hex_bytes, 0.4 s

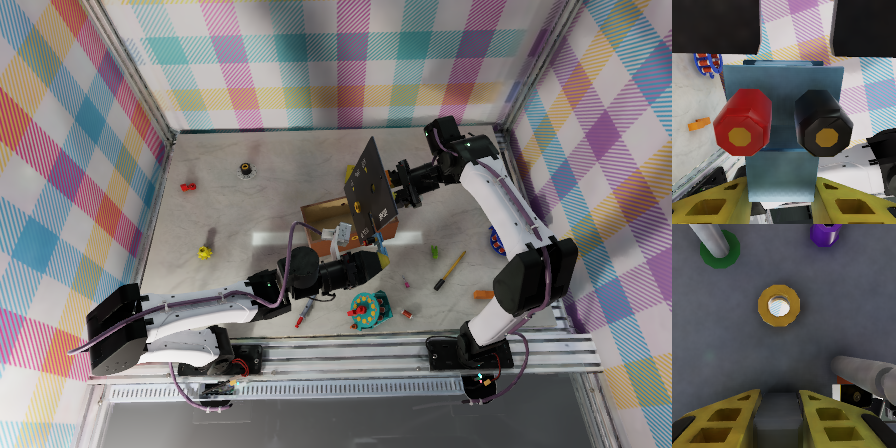R 78 657 441, -91 39 -14, 27 29 -92, 18. L 89 698 305, 95 11 31, 18 -96 -22, 28. Camera 959, -1 87 49, 100 1 0

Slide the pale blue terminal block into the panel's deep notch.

800800800800800800FFF80B8097E6800800800FFF
